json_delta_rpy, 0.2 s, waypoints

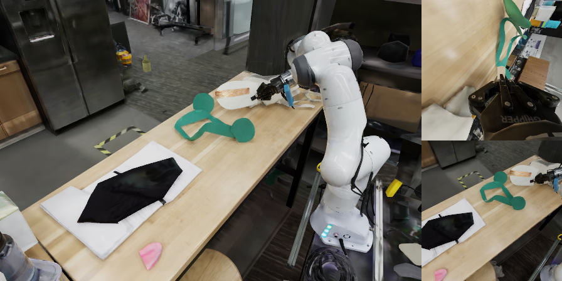R 478 -437 112, 72 50 -48, 22 49 84, 3. Camera 132 776 838, 34 -70 -63, -90 -44 1

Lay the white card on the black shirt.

{"arm": {"position": {"x": -2.4, "y": 16.0, "z": 74.7}, "rotation": {"roll": 2.0, "pitch": -0.4, "yaw": 2.3}, "grip": 0.00}}
